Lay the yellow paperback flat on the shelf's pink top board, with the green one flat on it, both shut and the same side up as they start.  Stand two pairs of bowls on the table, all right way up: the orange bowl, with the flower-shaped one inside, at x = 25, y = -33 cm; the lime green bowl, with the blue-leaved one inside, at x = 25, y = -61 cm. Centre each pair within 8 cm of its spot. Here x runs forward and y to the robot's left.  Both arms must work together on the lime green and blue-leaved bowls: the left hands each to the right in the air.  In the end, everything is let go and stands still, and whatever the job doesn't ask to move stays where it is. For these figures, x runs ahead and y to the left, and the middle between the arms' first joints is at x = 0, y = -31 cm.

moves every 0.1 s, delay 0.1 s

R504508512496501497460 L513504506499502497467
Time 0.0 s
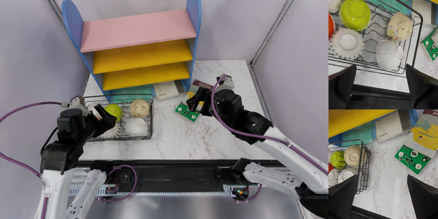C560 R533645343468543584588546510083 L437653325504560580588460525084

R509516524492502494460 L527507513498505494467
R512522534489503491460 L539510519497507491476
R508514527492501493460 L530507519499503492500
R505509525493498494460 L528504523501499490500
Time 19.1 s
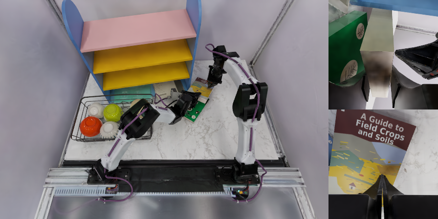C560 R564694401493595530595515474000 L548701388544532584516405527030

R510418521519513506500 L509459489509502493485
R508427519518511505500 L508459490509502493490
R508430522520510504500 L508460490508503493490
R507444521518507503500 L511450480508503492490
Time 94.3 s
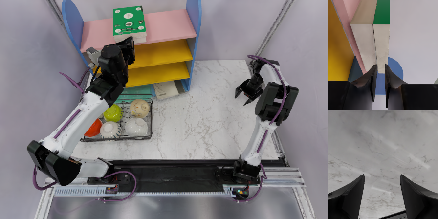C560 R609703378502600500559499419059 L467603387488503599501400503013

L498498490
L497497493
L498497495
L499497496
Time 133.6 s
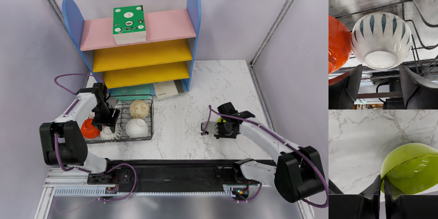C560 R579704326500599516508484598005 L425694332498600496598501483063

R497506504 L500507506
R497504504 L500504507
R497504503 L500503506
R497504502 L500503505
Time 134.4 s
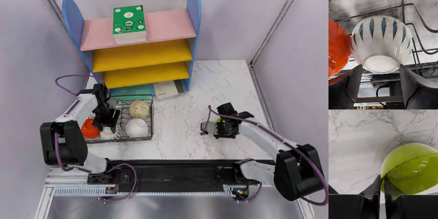C560 R579705327500598517508483598005 L425695332499600498598501483063

R499503499 L500502504
R499503499 L500502503
R499503499 L500502503
R498503499 L500502503
R499503499 L500502503
R499503499 L500502503
R498503498 L500502503
R498503498 L500502503
R498503498 L500502503
R499503498 L500502502
R498503498 L500502502
R499503498498500501525 L500502503501500500478
R498503498498500501525 L500502503501500500478
R498502498498500501523 L499502502500500500482
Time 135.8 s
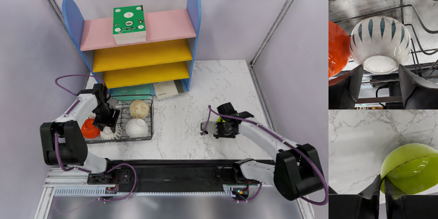C560 R578706327500599517508483598027 L425695333499600498598500482054

R499500497 L499503501500500500487
R500498498 L499503501500500500487
R500498498 L499503501500500500487
R501498498 L499503501
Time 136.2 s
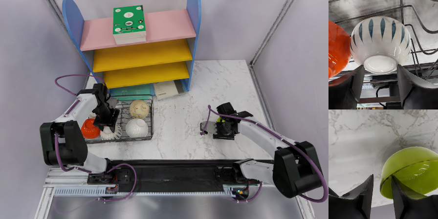C560 R578706327499599516508484598029 L425695333499600498598500482054

R501484496 L500499503
R501470494 L501496506
R497457495501501503500 L502492507
R492449498501501505500 L502488509
R492458496500501505500 L501487509
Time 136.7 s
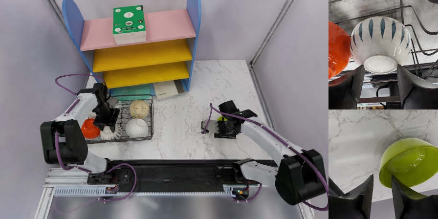C560 R577696328496598520508480598029 L425695334499600497598500482054

R482471492498501511500 L502482509
R473481491499502517500 L502476511
R463484493500502523500 L502466512503499501490
R457481498503502527500 L502457511503499500490
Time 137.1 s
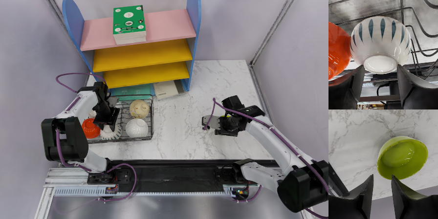C560 R572690326485597520511481598029 L425693337500600498598500482054

R454479501503502528510 L499448503503498500490
R454478502503502528510 L496441498504497499490
R461481505503501523508 L495448494503497499490
R460479507504501524500 L493449493507495496490
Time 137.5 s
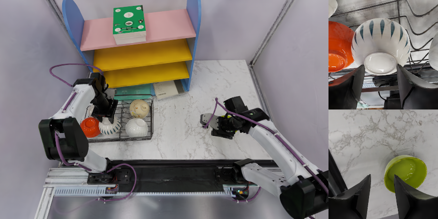C560 R562686324464591521517484597038 L424683344500600507599501484054

R458478507505501526500 L492450490509493492490
R454475507505501529500 L500447490512492486490
R452474506505500530500 L509444493514492482490
R452475504503499531500 L525447493514495478490
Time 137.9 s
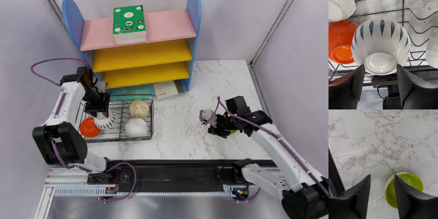C560 R552681326445579526522483596039 L420674346506598518600495494054

R452475503502498531500 L537450491512496475490
R453473503501498532500 L547455488509496472490
R454470504501497532500 L552455487508496469490
R455467504501496533500 L555456487507496468490
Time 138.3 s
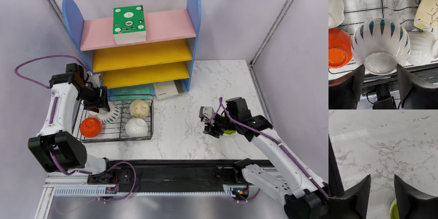C560 R543677326429565527525487596039 L427667348522593529598478496054

R455464504502495533500 L558457487506497467490
R456461502502493533500 L561460487505499466490
R458458502503493532500 L563464487504500465490
R460455501503492532500 L565468487503502464490
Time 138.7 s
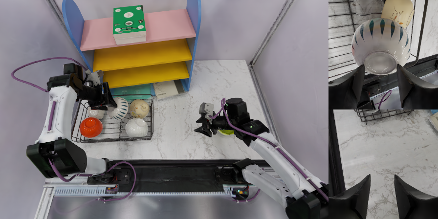C560 R532671326413543525525495597039 L439661348543583535589455498054

R462453501503491532500 L565468488502502464490
R464451499503490532500 L563468490502503464490
R465449499503489531500 L562467491502504464490
R474458498504491524500 L560467491501505464490
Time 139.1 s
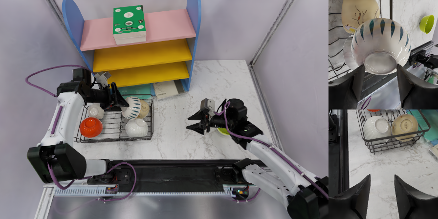C560 R522662326404518520520501598039 L454661347563569535574433498054

R484466498504494516500 L558467491501507464490
R493476498504497510500 L556466491500508464490
R496481498504498507500 L554466491500510464490
R497487498503499504500 L551466491499512465490
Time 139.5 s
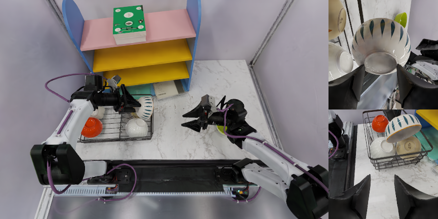C560 R518656326401504514514502599039 L471662347582549530551414500054

R497491499502499503500 L549466490499514465490
R498495499 L546466490499516468490
R498496500 L541469490498517471490
L533470490499516476490
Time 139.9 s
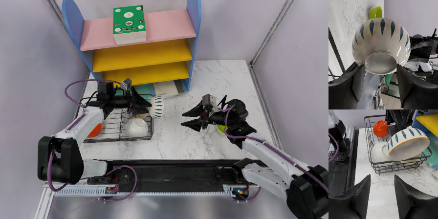C560 R517653326401501514514501599039 L483662346593529523530404500054

L526469490500515480490
L520469489501514484490
R500502501 L517471488502513487490
R500502501 L514475487501511490490
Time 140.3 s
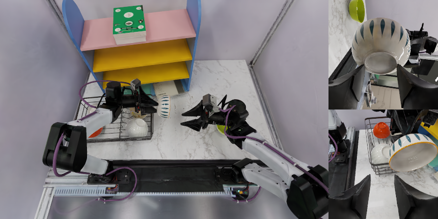C560 R517653326401500513513501599039 L491660346598513514513401501054

R500502501 L512479487500510492490
R500502500 L511482488500509493490
R500502500 L511484490499509493490
L511486490499509494490
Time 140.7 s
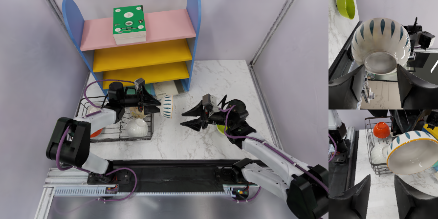C560 R517653326401500513513501599039 L494658345599507508507400500054

L508486491499507495490
L505485492500506497490
L502485492501504498490
L502486493501504499490
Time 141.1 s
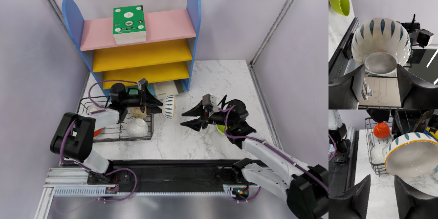C560 R517653326401500513513501599039 L496658344600503504503400501054

L502487494500504499490
L502487494500503499490
L501487495500503499490
L501488497
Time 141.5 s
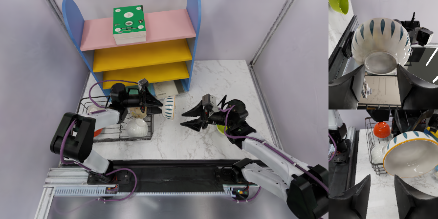C560 R517653326401501513513501599039 L497658343600503502503400502054

L500488499
L500490500
L500494500
hold
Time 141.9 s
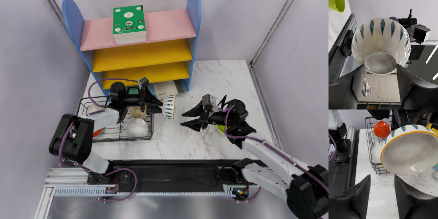C560 R517653326401501513513502599039 L497654342600501501501400499054

L500502501
L500503501
L500502501
L500502501
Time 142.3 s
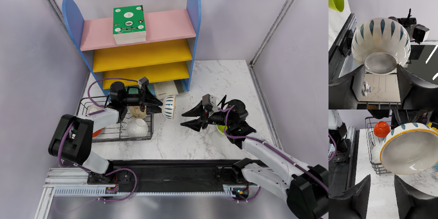C560 R517653326401501513513502599039 L497654342600502501502400500054

L500502501
L500502501
L500502501
L500502501
L500501501
R490498500500501501500 L500502501
R482497500500502502500
R477496502500503503500
R480494507501506503500
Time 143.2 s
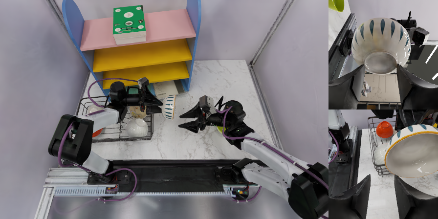C560 R514654324401501511511502599039 L497654342600502501502400500054

R488491510501507503500
R490489511502506504500
R491488511502505504500
R489488510501504503500
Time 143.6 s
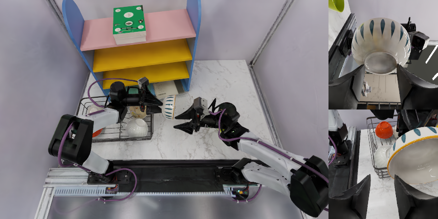C560 R509656324401501513513502599039 L497654342600502501502400500054

R489487509501503503500
R489484509502503504500
R488482510503503504500
R490480510503503505500
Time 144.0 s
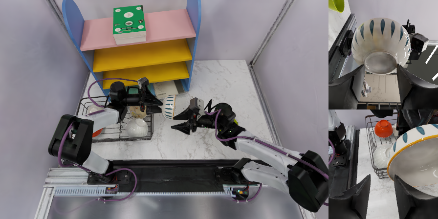C560 R506657325401503514514503599039 L497654342600502501502400500054

R492480508503502505500
R495480508503502505500
R496480507503502505500
R496480507503502505500
